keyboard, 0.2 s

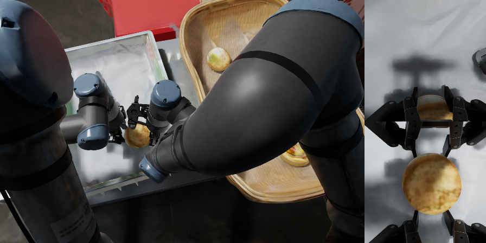R -112 863 375, -21 98 3, 9 -1 100, 48. L -224 864 385, 9 100 0, 9 0 100, 49. Camera 894, -1 89 45, 100 1 0

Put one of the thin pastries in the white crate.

L> x1
